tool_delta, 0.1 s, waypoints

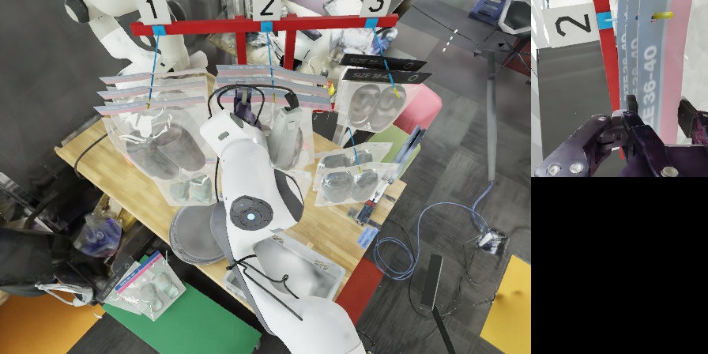R -52 563 543, -9 24 97, -13 96 -25, 40. Camera 1439, 1 86 50, 100 -1 0

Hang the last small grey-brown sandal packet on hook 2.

R501499500500500500514
